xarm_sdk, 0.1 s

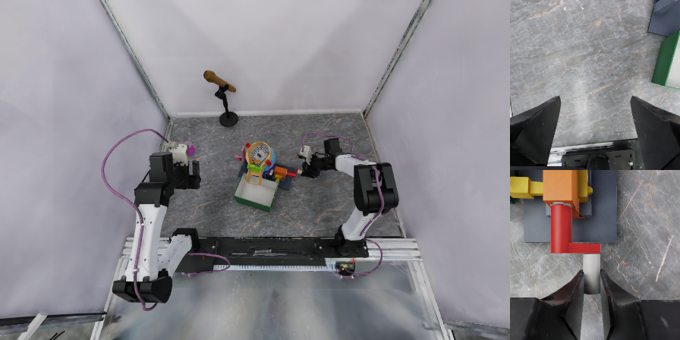R 339 -175 50, 24 73 -64, 95 -32 0, 18. L 216 293 238, 71 -7 -70, -10 -100 0, 77. Camera -173 0 971, 50 5 -87, 1 -100 -5
right.set_servo_cartesian([339.3, -174.6, 50.4, -179.9, -49.9, 71.5])
right.set_gripper_position(179)
left.set_servo_cartesian([216.2, 293.0, 238.1, -179.8, -45.4, -5.7])
left.set_gripper_position(776)

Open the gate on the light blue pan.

right.set_servo_cartesian([348.9, -172.8, 79.6, -183.7, -52.1, 75.5])
right.set_gripper_position(0)
left.set_servo_cartesian([216.1, 293.0, 238.0, -179.8, -45.3, -5.7])
left.set_gripper_position(784)
